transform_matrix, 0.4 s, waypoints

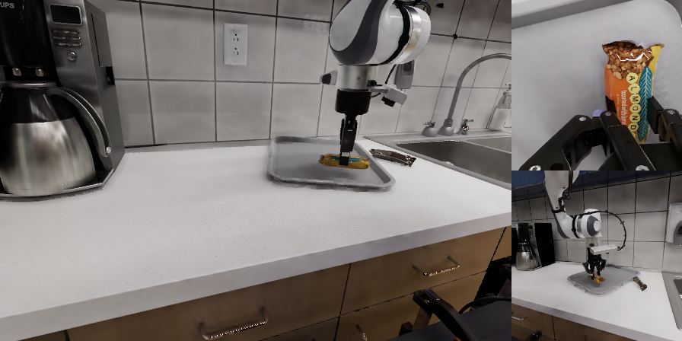R 547 -4 47, 1 -3 -100, -82 57 -3, 33. Camera 17 418 251, 88 -31 -36, -32 -95 4
matrix: -0.574 -0.819 0.012 0.547 -0.819 0.573 -0.034 -0.004 0.021 -0.029 -0.999 0.047; gripper: 0.033

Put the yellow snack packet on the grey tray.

matrix: -0.563 -0.826 0.005 0.557 -0.826 0.563 -0.006 -0.003 0.002 -0.007 -1.000 0.034; gripper: 0.000
